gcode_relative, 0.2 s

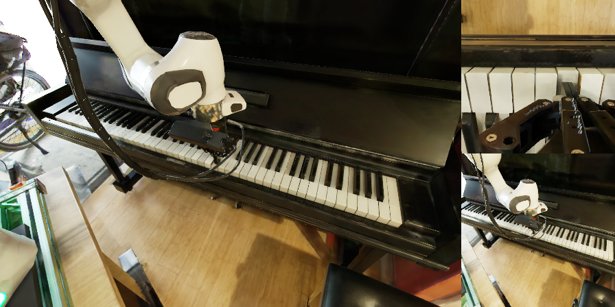R 511 -32 8, 0 -1 -100, -41 91 -1, 0. Camera 268 -412 476, 43 56 -71, 75 -65 -5

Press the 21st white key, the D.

G91 G1 X-4.9 Y-1.6 Z31.0 A0.0 B0.0 C0.0 S40.1
